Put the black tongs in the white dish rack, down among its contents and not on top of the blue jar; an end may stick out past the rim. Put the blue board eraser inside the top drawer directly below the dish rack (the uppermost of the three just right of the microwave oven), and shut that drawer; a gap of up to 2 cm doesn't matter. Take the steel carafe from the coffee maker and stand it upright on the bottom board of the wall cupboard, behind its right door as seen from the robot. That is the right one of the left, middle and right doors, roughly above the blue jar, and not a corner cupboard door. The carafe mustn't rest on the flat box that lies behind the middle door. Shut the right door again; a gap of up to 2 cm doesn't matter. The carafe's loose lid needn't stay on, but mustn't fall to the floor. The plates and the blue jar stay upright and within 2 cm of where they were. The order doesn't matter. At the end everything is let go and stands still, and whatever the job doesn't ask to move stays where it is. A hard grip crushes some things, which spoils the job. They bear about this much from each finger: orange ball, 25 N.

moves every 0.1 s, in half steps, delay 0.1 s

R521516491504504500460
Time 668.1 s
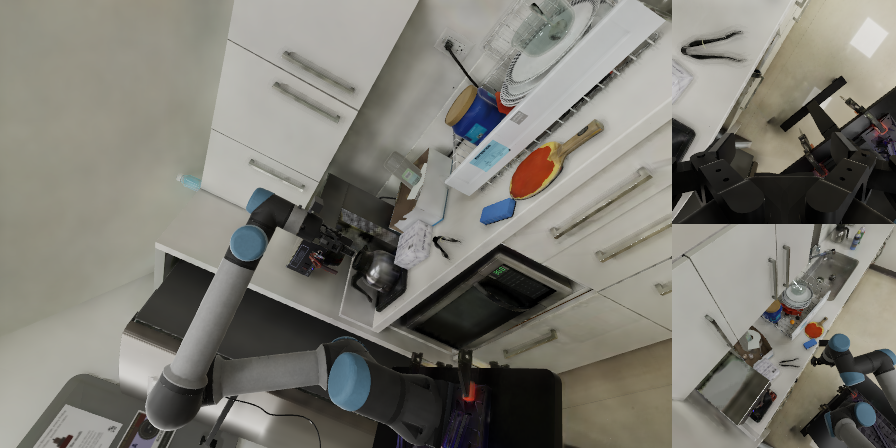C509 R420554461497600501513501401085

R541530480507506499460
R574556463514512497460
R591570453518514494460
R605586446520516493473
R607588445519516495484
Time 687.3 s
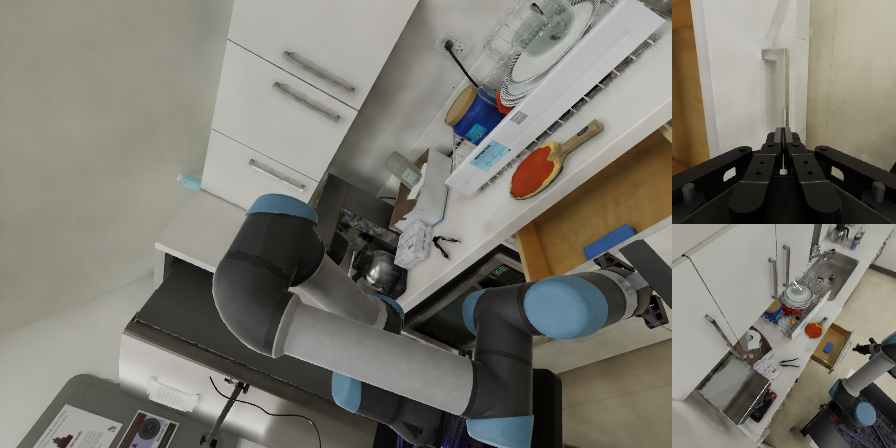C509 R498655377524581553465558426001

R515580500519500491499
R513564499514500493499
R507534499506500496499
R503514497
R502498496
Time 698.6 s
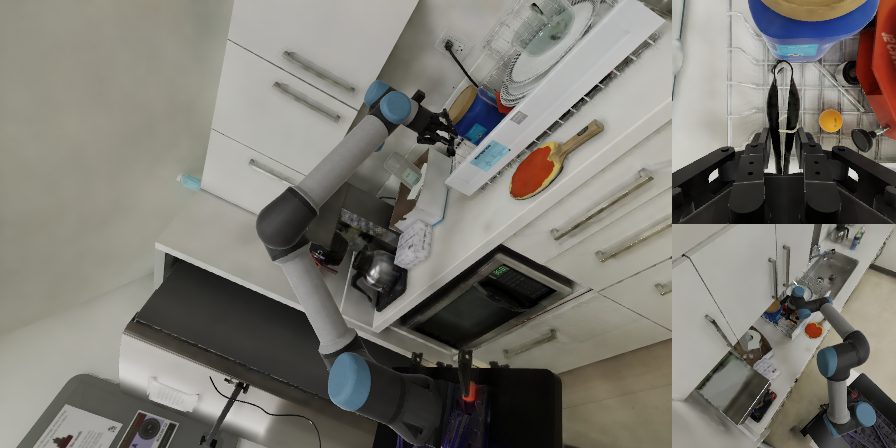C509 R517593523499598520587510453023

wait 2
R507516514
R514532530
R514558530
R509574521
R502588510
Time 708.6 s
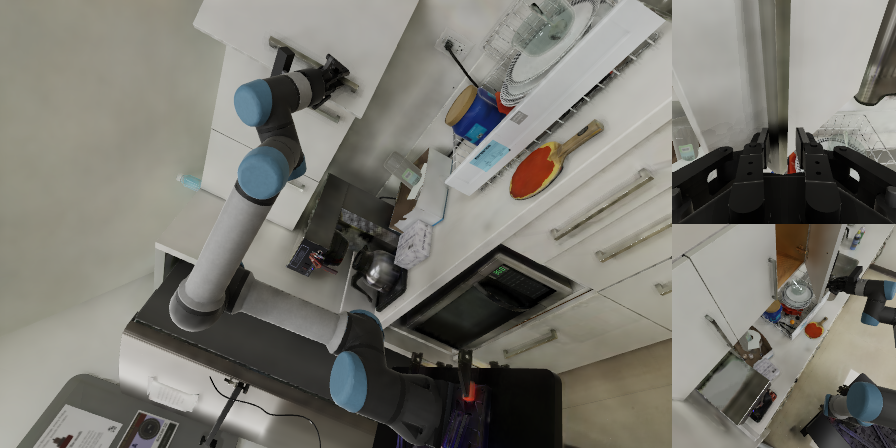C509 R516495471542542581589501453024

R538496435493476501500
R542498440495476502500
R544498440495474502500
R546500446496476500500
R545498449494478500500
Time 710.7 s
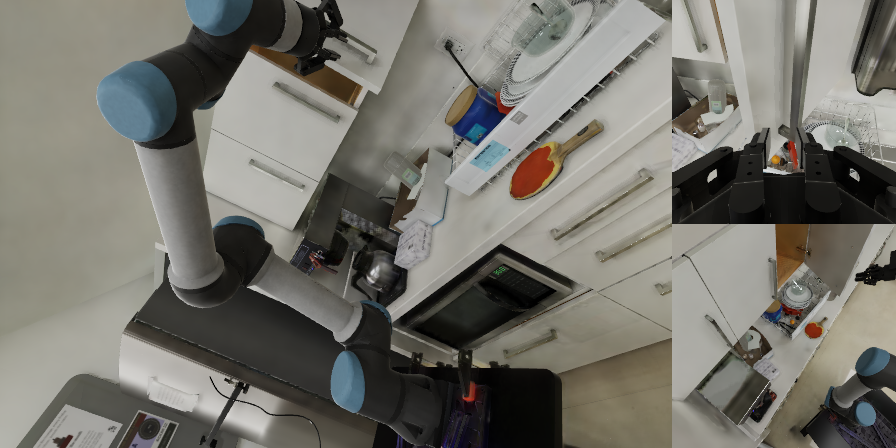C509 R522488436520548585597500477024

R385520543506528496500
R384522545506528496500
R385522543506528496500
R389522543505528498500
R394522541505526498500
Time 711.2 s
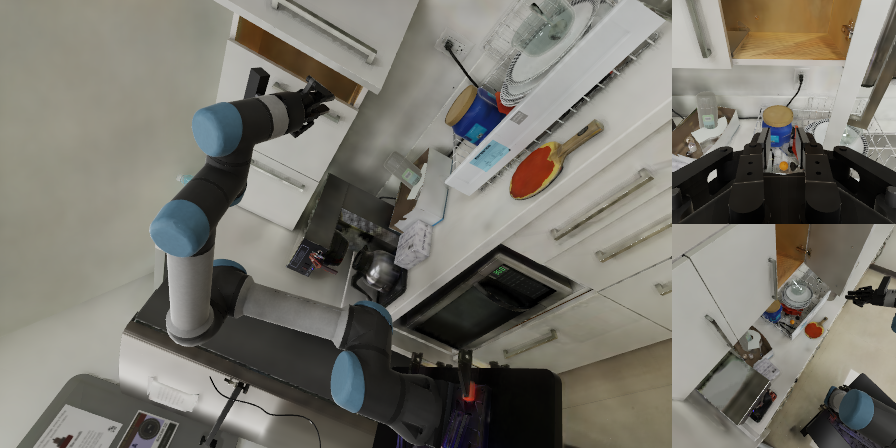C509 R496494445540543581590499456024

R420516532505520498500
R438512524504514500500
R469504511503508499500
R484502506
hold
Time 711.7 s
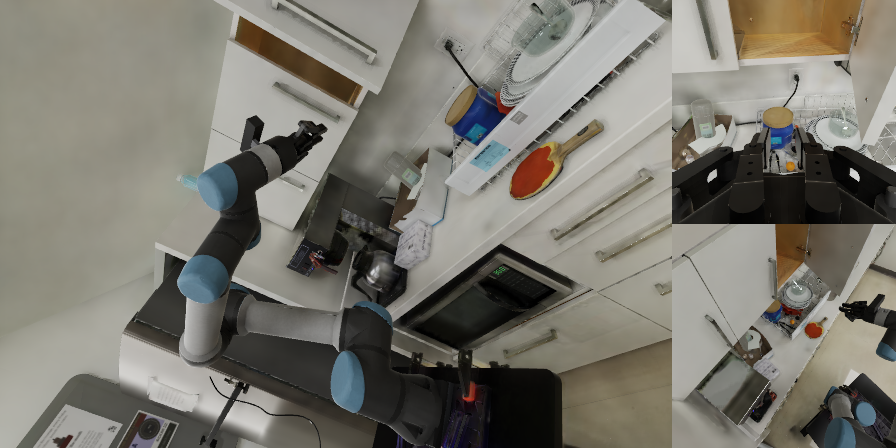C509 R481498451550541576584500445024

hold
hold
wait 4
R484514517499502502500
R470528535497506503500
R447550565493510506500
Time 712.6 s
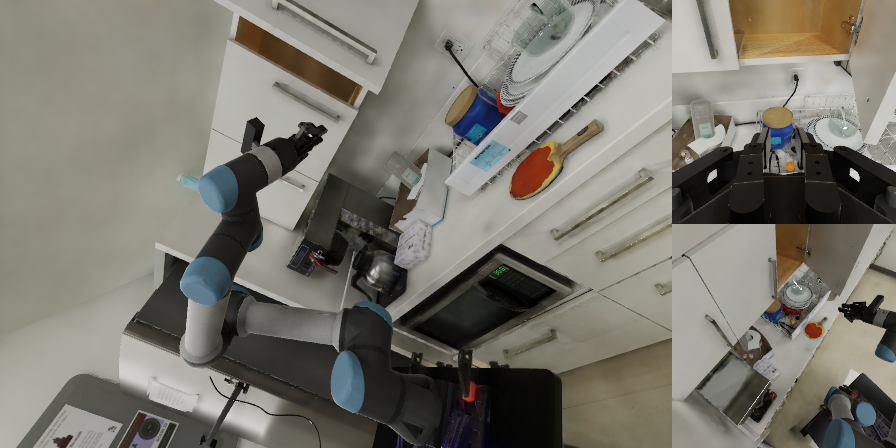C509 R480499453551541576583500444024

R437562580493512506500
R424572594492514508500
R422576595492516508500
R417578595492516508500
R416580593493514506500
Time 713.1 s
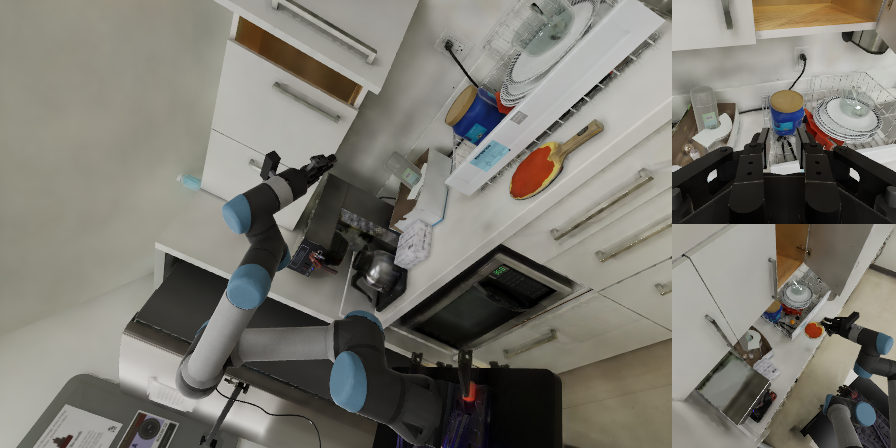C509 R464514472556548567577501436024

R412580587493512506500
R408582581494512504500
R404586570496512505540
R400588564497510503540
R397590555497508501540
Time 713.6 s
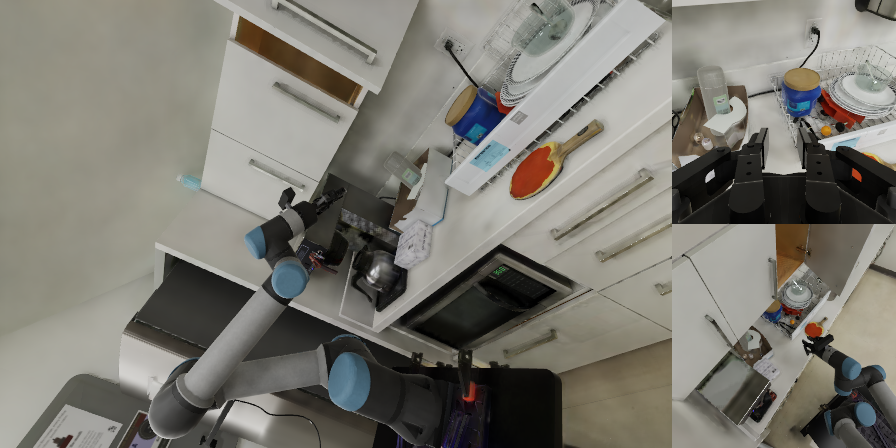C509 R443532490561552560570500428033

R393592549498508499531
R390594536500506500519
R387592531503504499506
R386592524503504497500
R385592522
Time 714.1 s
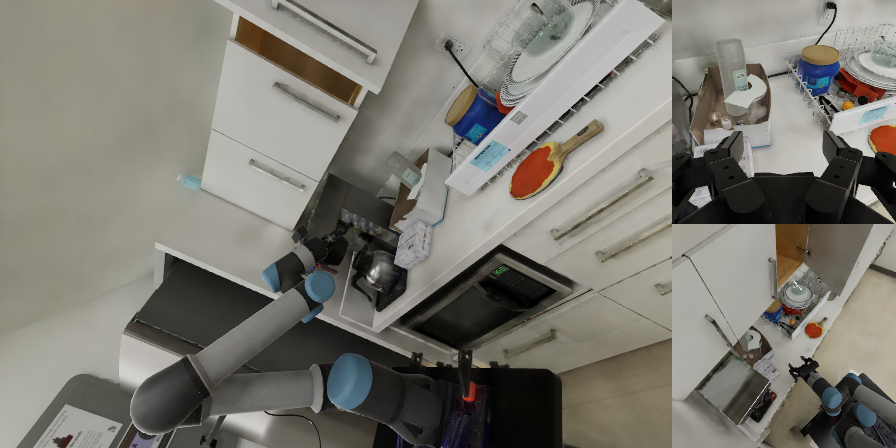C509 R418552500564552557566500425071

R384594519502502496500
R386592520503500497500
R386592524504492495500
R389588528507484494500
R405576530507472494500
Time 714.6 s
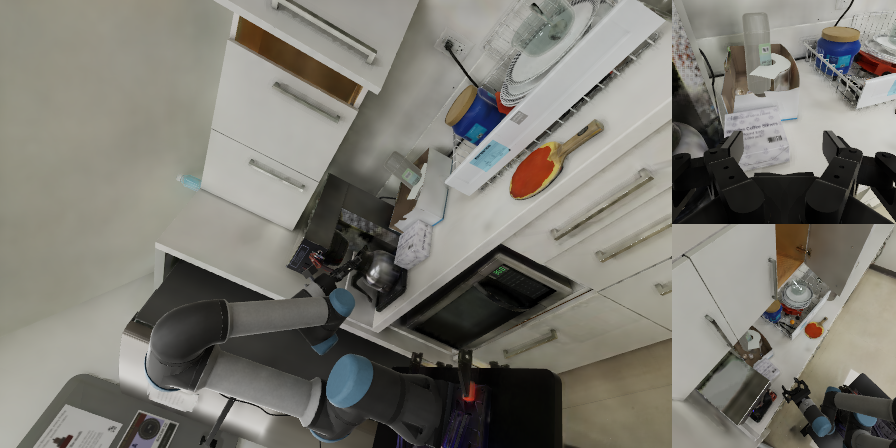C509 R392573505565548560567501426071

R422564531509464495500
R449544529507458494500
R461534525507456494500
R475524524507458494500
R475524524506458496500
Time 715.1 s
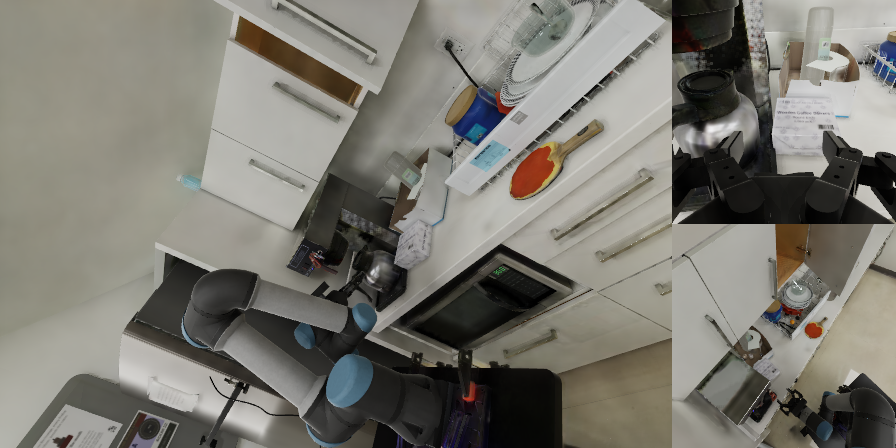C509 R377584511546540579586502449071

R477522525506458496500
R477522523506458496500
R483518519504466495500
R488516514503474497500
R495508507501488498500
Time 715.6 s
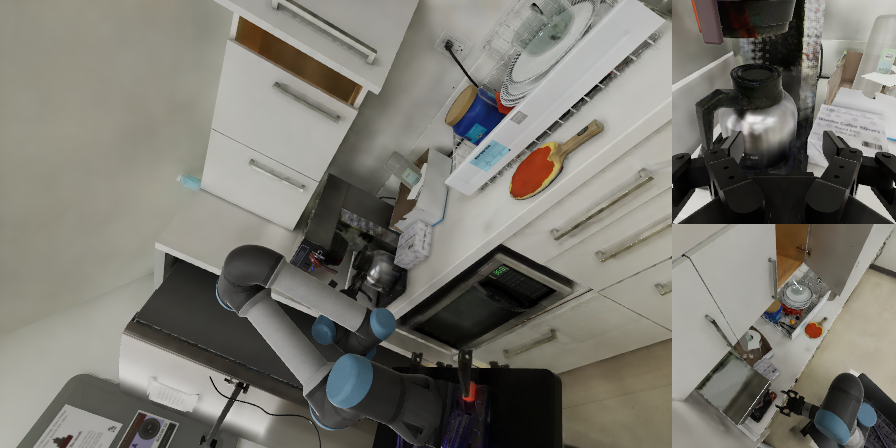C509 R372588517519534592598500480071

R499506502
hold
hold
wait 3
R492504514500508500495
R483506525500516500495
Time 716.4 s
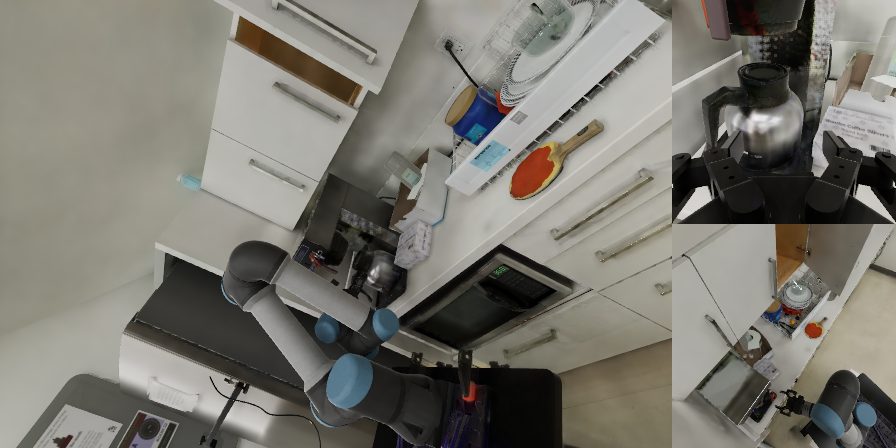C509 R371589517518534592598500481071

R468506545500530500500
R462508556500536500500
R454506563500540500500
R454506563502540501500
R452506563502542501500
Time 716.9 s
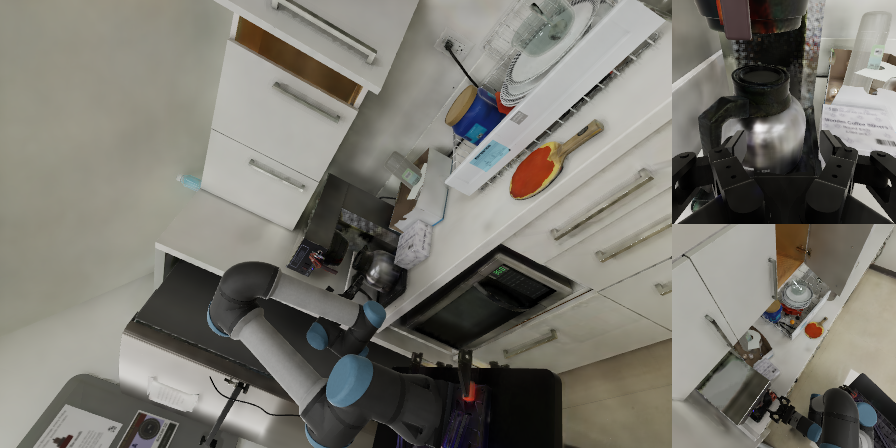C509 R364591528540535585591500458066

R452508563502542501500
R453506561500540500500
R455506561500540500500
R468508552500532500500
R482508542500524500500
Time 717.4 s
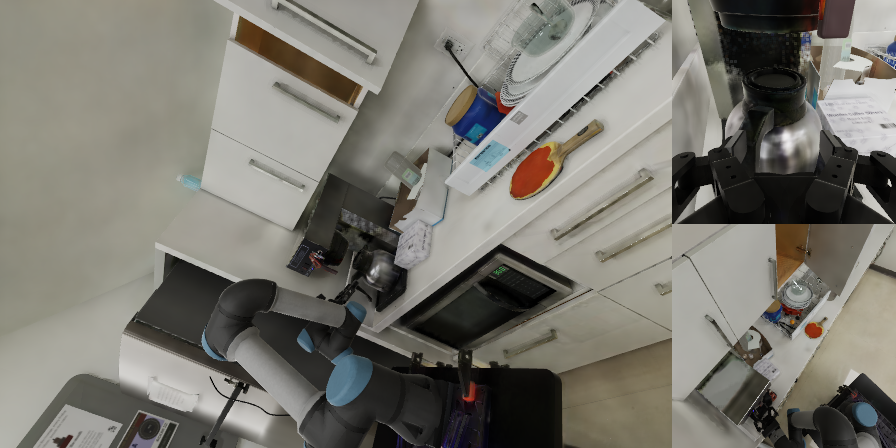C509 R354592542565535568573500431066

R504510532500510500500
R514512528
R524514525
R526514526
R527514524
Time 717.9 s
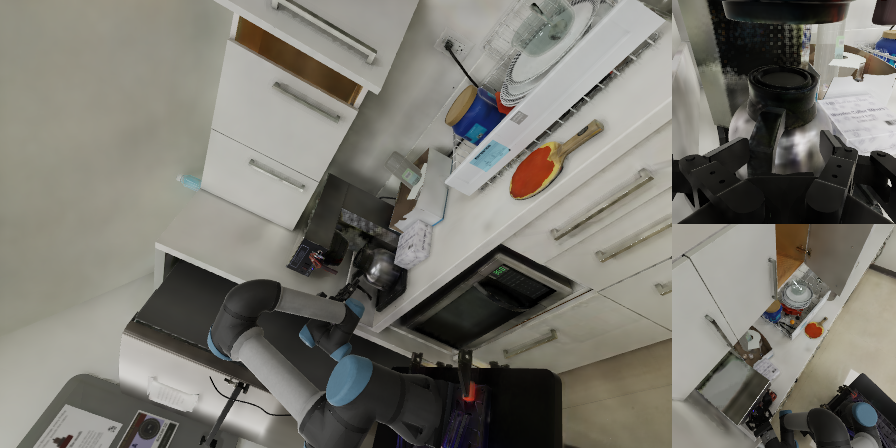C509 R355595548569534563568500426066

R525512523
R515508515500502500460
R508504508500502500460
R500500500500500500460
R500500500502500501460
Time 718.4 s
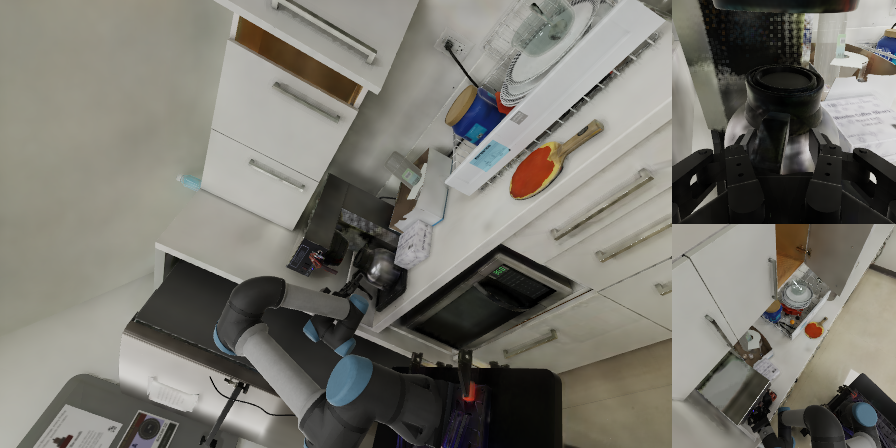C509 R359596552570535563567500426039

R499500502502500501469
R499500502500500500477
R499500502500500500478
R499500502500500500478
hold
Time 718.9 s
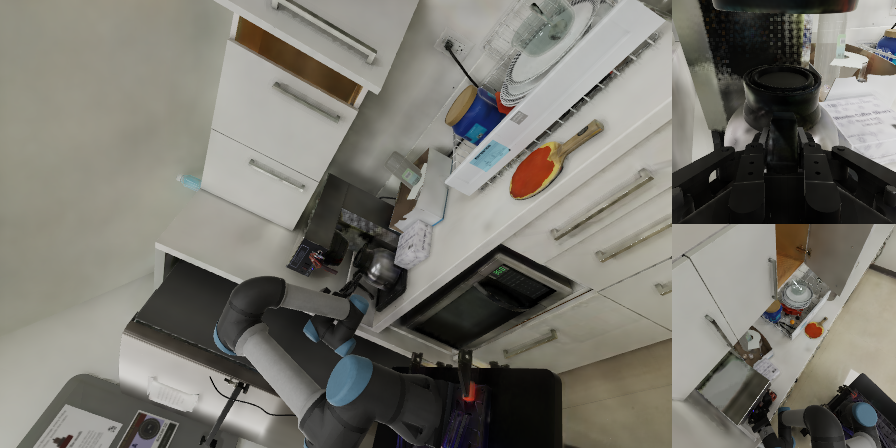C509 R359596552570534563567500426022

hold
R496482494
R494462489
R488452471
R485452457
R478466428
R475474409503504499490
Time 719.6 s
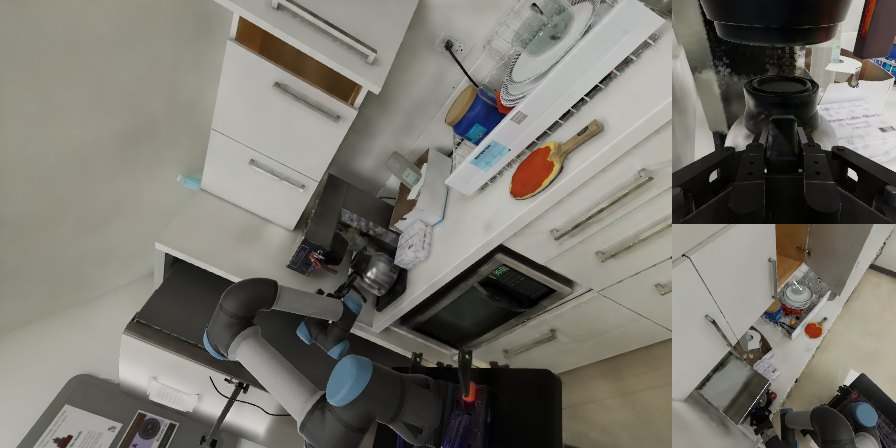C509 R357590546570535563567499426022

R473482393
R475480394
R496476394504504502490
R515474396504508502490
R556466406502510501490
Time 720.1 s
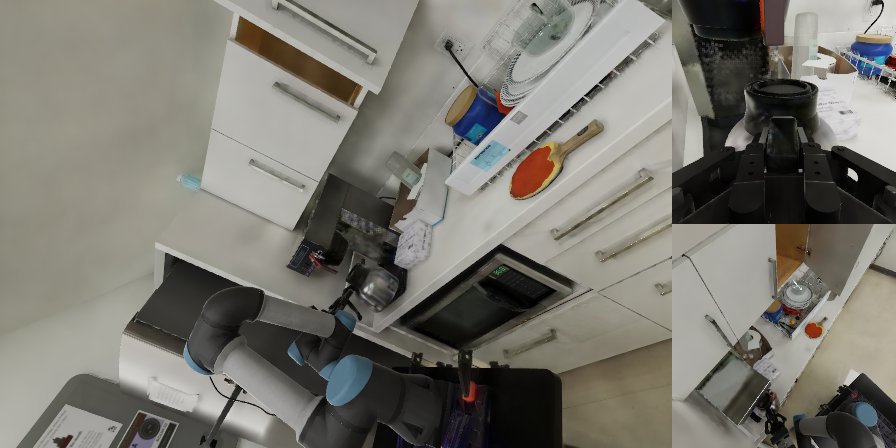C509 R353588523571535561565499424022

R581462419502510501490
R607456434503512499490
R613458441504512500490
R618452451503512499490
R616448455502510501490
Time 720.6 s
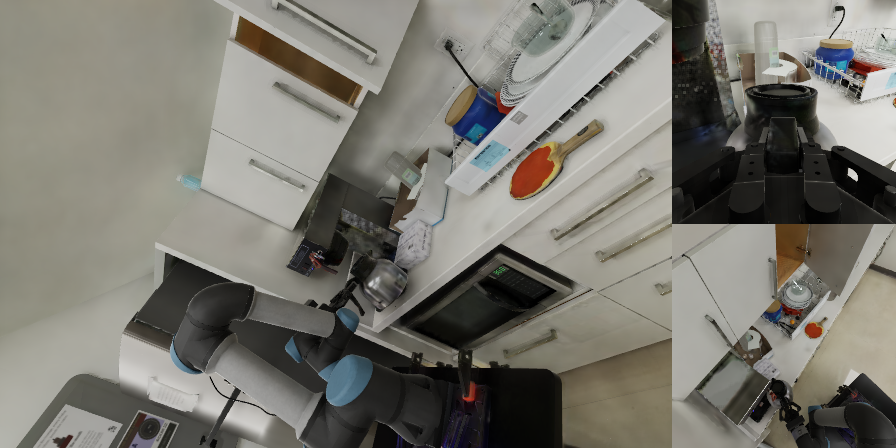C509 R373581506576535555559499419022

R614432465502508501490
R612424471504506500490
R605408483
R599400491
R591390499
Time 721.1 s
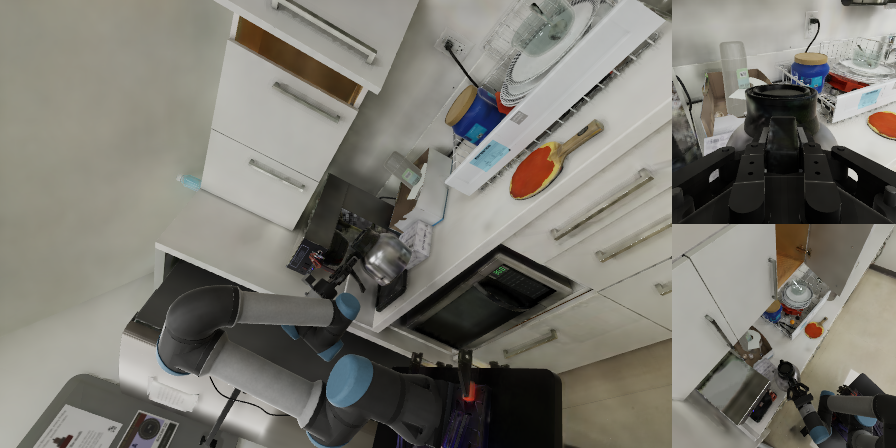C509 R398566500578535551555499416022

R589386505
R586384507503498499490
R588384508
R586384506
R586382506
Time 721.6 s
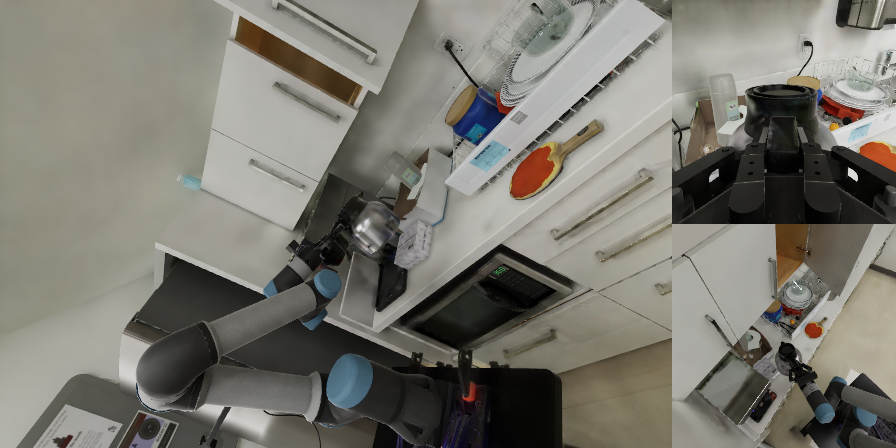C509 R418542501578535552556499417022

R586380501503498499490
R586380497
R586380492
R584380490503498497490
R584380485503496497490
